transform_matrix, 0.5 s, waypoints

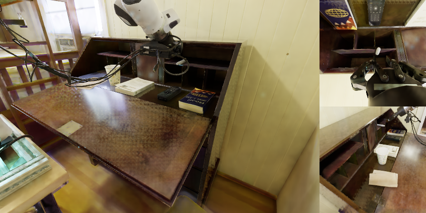R 674 -331 198, 81 0 -58, 0 100 0, 44. Camera -11 -696 307, 74 49 -46, 55 -83 0
matrix: -0.580 0.003 0.815 0.674 0.006 1.000 0.000 -0.331 -0.815 0.005 -0.580 0.198; gripper: 0.044

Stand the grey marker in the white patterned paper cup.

matrix: -0.507 -0.022 0.862 0.726 -0.009 1.000 0.020 -0.331 -0.862 0.002 -0.507 0.151
